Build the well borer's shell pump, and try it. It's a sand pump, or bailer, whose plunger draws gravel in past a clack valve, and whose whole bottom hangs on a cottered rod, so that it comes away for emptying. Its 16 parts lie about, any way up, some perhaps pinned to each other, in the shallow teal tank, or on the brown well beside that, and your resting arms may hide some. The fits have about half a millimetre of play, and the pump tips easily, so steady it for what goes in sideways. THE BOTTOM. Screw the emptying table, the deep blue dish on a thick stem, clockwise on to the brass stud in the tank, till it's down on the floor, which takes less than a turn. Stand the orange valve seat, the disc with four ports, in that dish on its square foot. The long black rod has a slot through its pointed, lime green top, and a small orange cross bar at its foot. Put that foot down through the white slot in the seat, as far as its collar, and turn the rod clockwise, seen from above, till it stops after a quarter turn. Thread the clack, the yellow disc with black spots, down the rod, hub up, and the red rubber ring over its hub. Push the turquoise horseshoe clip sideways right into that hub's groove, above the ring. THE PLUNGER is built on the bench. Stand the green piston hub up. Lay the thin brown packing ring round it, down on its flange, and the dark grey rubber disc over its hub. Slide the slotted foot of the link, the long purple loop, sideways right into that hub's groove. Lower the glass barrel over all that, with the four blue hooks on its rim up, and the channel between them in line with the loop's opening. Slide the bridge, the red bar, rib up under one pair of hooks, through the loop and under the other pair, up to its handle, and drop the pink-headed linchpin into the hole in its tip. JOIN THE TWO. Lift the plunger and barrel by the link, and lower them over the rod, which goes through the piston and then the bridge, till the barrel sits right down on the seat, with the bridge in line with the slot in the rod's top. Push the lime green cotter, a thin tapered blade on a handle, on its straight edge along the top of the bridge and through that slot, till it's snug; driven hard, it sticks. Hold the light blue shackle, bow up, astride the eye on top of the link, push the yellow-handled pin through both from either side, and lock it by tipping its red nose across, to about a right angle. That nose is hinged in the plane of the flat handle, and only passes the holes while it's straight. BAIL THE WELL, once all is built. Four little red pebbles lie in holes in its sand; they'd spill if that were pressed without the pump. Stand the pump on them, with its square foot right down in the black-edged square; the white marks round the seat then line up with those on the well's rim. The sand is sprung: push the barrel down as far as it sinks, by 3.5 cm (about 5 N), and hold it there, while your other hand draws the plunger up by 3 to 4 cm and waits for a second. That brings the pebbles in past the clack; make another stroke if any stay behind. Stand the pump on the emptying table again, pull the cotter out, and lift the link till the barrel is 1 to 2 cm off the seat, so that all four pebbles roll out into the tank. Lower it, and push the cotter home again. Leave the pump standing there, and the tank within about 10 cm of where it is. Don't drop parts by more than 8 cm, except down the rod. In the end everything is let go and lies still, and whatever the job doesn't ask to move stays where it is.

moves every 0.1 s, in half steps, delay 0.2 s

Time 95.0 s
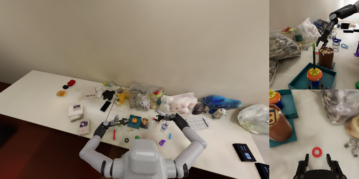C549 R573806393445576534551499586048e629721301 L489794378592525530531500405020e408743288

R506512497
R504510497
R499508494
R499506494
R499506494
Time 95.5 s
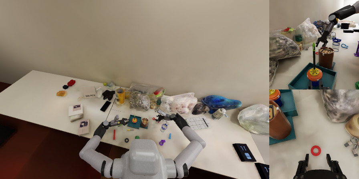C549 R575808394444576533550499587048e628722302 L489794378592525530531500405020e408743288

R499506494
R499504496
R500502498
R498502498
hold
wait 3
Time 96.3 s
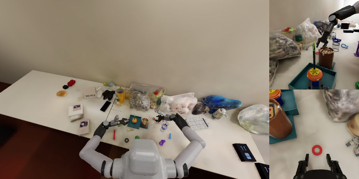C549 R574808393444576532549500587048e627723302 L489794378592525530531500405020e408743288

R493510505
R485522510
R478534514
R474540514
R478534512
R485524508
R495510505500502500482
